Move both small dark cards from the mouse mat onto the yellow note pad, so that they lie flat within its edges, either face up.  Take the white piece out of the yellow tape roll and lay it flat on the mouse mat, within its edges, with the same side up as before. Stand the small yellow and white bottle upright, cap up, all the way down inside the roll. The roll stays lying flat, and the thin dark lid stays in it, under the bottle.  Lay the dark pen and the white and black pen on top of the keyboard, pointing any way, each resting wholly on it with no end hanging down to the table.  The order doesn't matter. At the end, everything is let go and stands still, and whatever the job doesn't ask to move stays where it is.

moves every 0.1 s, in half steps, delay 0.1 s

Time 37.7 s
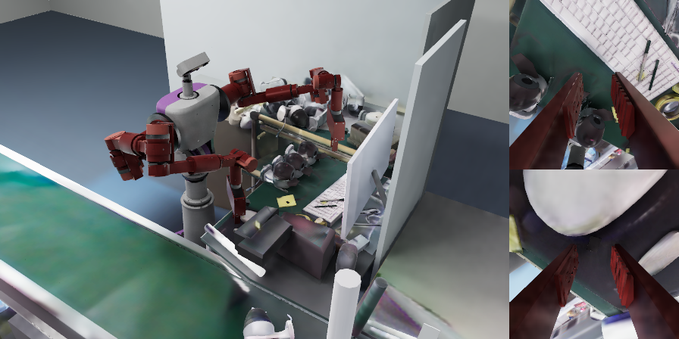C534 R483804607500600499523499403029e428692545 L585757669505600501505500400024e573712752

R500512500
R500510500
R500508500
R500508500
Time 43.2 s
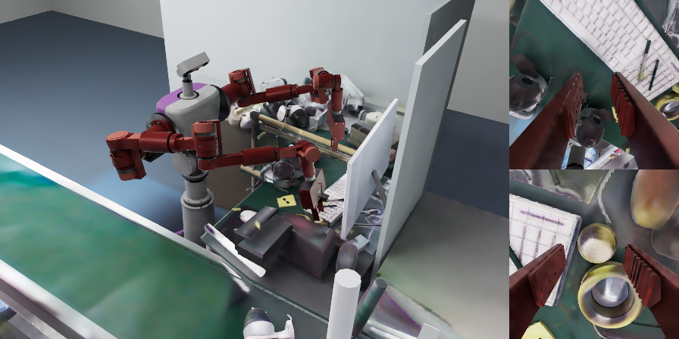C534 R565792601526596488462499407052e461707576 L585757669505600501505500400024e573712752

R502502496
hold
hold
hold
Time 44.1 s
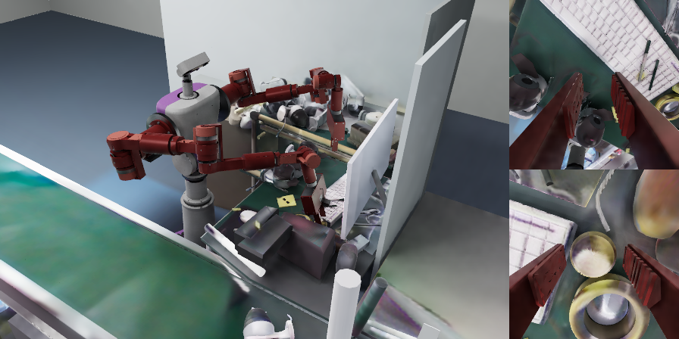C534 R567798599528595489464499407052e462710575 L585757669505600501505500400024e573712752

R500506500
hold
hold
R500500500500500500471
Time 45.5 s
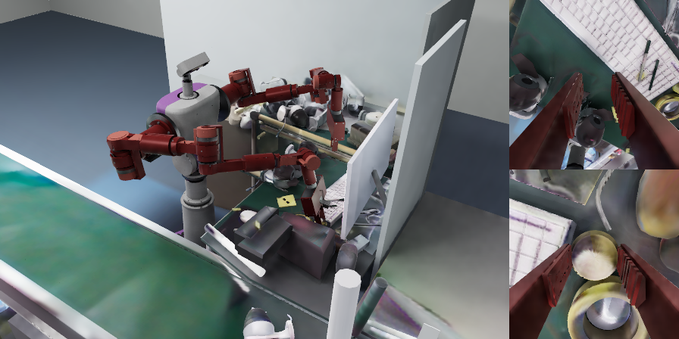C534 R567798599528595488464499407039e462710575 L585757669505600501505500400024e573712752

R471446503
R441460508
R421478507
R413492507
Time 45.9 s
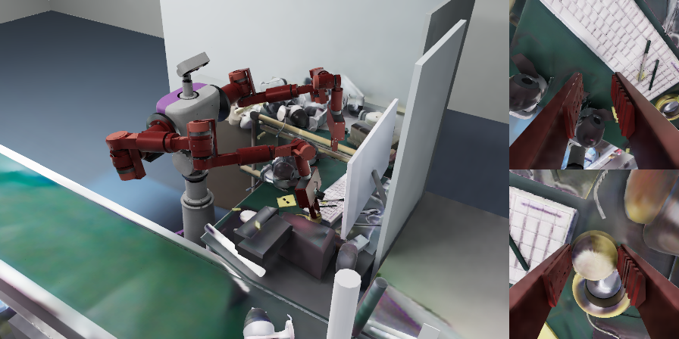C534 R561790601528595489464500407039e458704572 L585757669505600501505500400024e573712752

R437512503
R467524500
R486516500
R494504499
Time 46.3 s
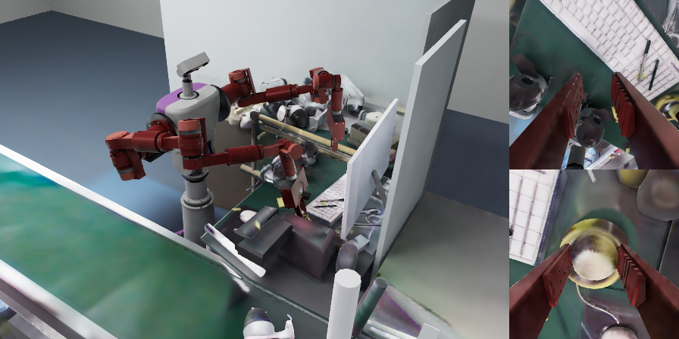C534 R548791602528595488464499407039e451699564 L585757669505600501505500400024e573712752

hold
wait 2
R503508501
R504516502
R501520502
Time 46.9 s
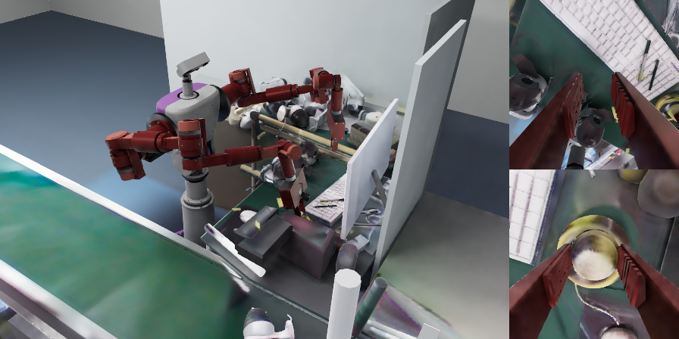C534 R547793602528595489464499407039e451699563 L585757669505600501505500400024e573712752

R498520501
R500512500
R501512502
R500516500
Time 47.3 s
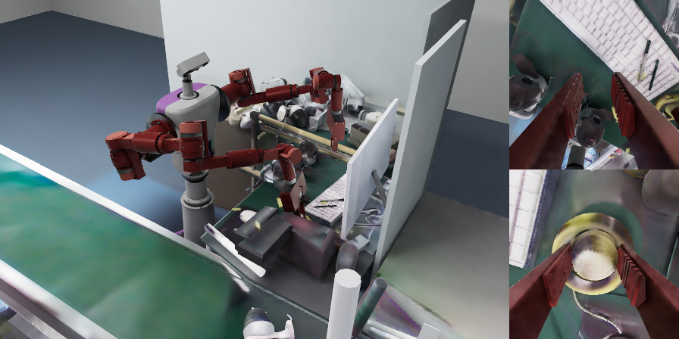C534 R547796602528595489464499407039e452701563 L585757669505600501505500400024e573712752

R500512500
R500508500
R498506501
R498508501
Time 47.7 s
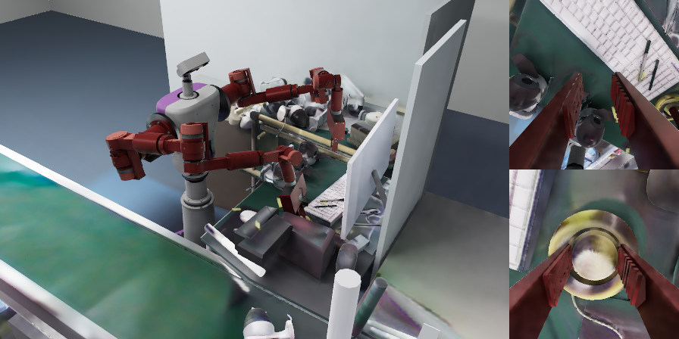C534 R547798602528595489464499407039e452702563 L585757669505600501505500400024e573712752

R500508500
R500504500
hold
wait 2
R500500500500500500521
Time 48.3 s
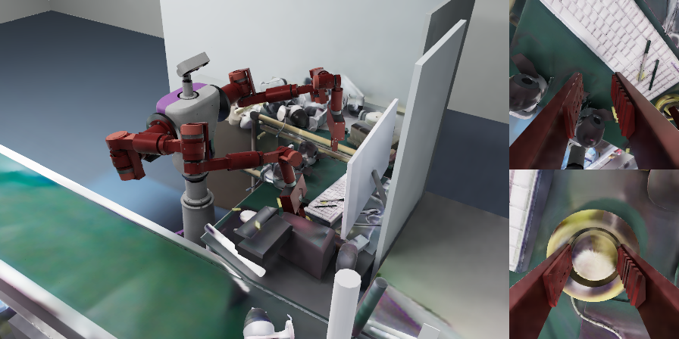C534 R547799602528595488464499407039e452702563 L585757669505600501505500400024e573712752

R500498500500500500521
R500482500500500500509
R501464502
R484428508
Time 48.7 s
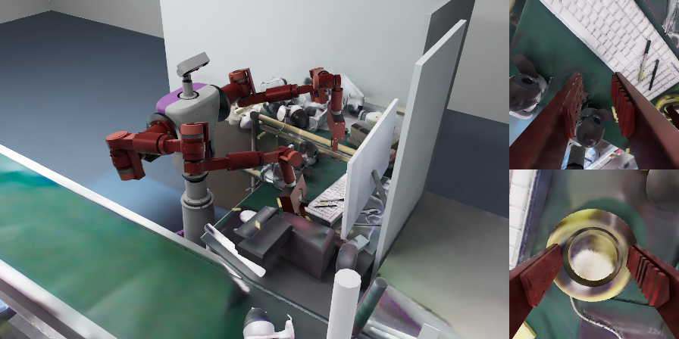C534 R547798602528595488464499407059e451701563 L585757669505600501505500400024e573712752

R469400515
R442404529
R420420539
R433446530
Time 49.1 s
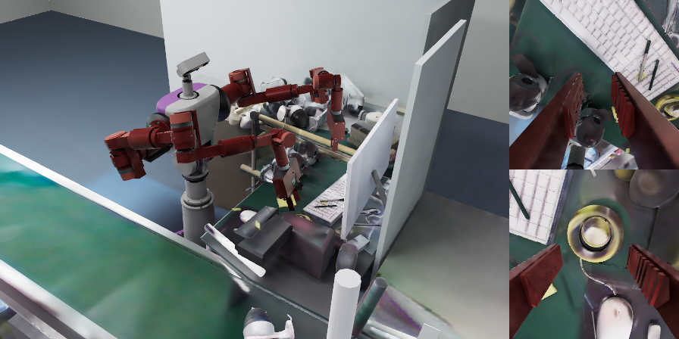C534 R540782605528595488464499407059e446692563 L585757669505600501505500400024e573712752

R459466518
R481484508
R496494501
hold
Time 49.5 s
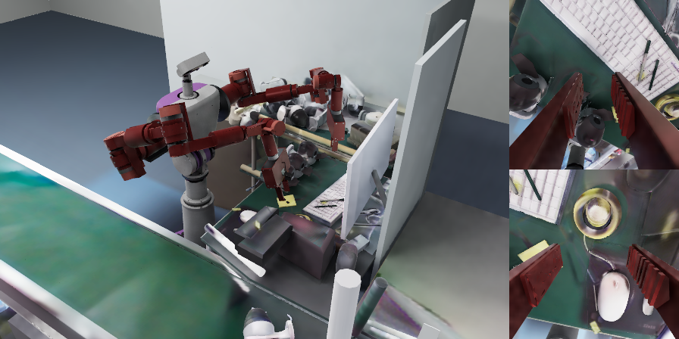C534 R530774610528595488464499407059e441685561 L585757669505600501505500400024e573712752

hold
hold
hold
hold
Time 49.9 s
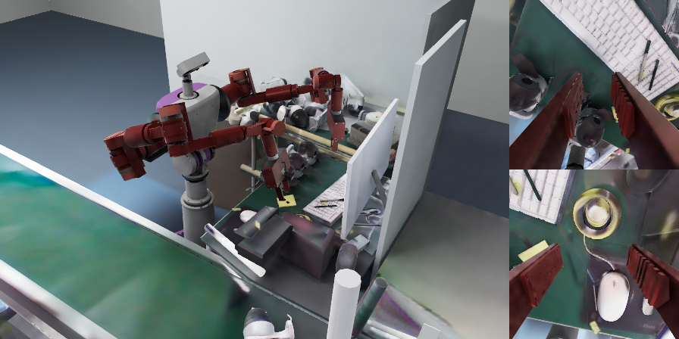C534 R530774610528595488464499407059e441685561 L585757669505600501505500400024e573712752

hold
hold
hold
hold
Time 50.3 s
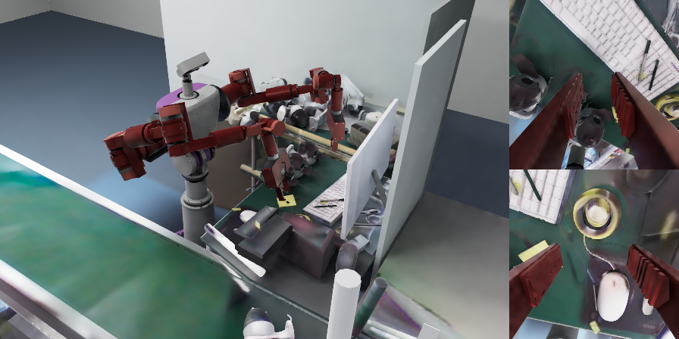C534 R530774610528595488464499407059e441685561 L585757669505600501505500400024e573712752

hold
hold
hold
hold
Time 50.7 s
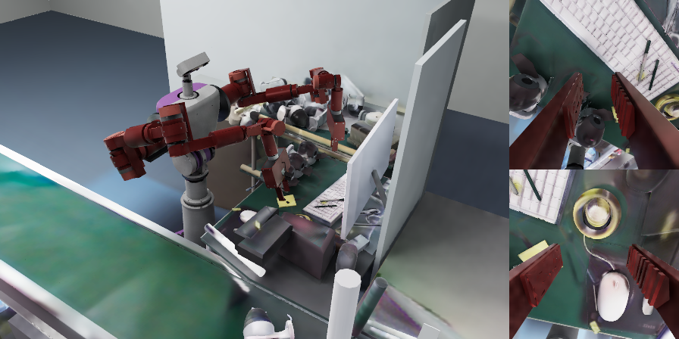C534 R530774610528595488464499407059e441685561 L585757669505600501505500400024e573712752

done
